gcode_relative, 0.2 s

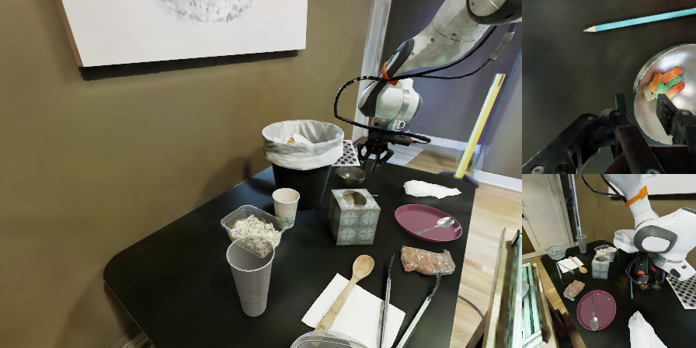R 543 -349 93, 12 9 -99, 86 49 15, 35. Camera 209 603 553, 63 -63 -46, -72 -69 -3

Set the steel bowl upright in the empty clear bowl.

G91 G1 X1.8 Y1.3 Z-16.8 A0.0 B0.0 C0.0 S34.9
